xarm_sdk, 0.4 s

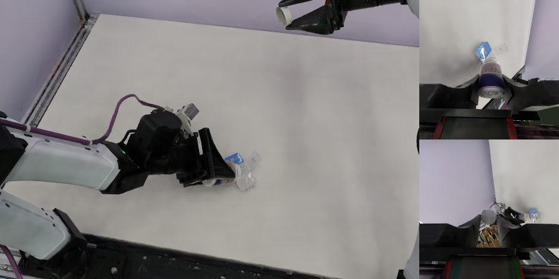R 448 -44 301, 20 88 -43, -17 -40 -90, 39. L 222 48 55, 47 -68 -57, -4 -66 75, 50. Camera -112 8 699, 54 10 -84, 17 -99 -1
right.set_servo_cartesian([448.4, -43.7, 300.8, -115.3, 3.9, -14.4])
right.set_gripper_position(381)
left.set_servo_cartesian([221.8, 47.5, 55.2, 126.9, -19.4, 20.8])
left.set_gripper_position(493)

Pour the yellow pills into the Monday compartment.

right.set_gripper_position(0)
left.set_servo_cartesian([224.3, 45.8, 63.1, 133.6, -17.8, 18.6])
left.set_gripper_position(69)
